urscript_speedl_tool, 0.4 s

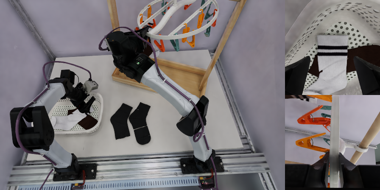R 1 446 572, 25 8 96, -18 -97 13, 17. L -340 825 445, 27 93 24, 67 0 -74, 85. Camera 888, -2 85 52, 100 2 0

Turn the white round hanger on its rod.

speedl(in_tool([0.000, -0.001, -0.001, 0.01, 0.00, -0.02]), a=5) # right
rq_move(210) # right
speedl(in_tool([0.000, 0.000, 0.000, 0.00, 0.00, 0.00]), a=5) # left
rq_move(0) # left
